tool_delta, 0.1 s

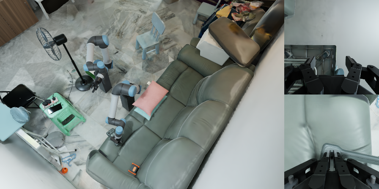R -302 2238 512, -20 95 -24, -81 -2 59, 6. L -531 1788 958, -38 0 -93, 0 -100 0, 63. Camera 2771, 0 89 45, 100 0 0

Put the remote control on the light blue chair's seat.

R500500501500500500494 L562447575499520500501
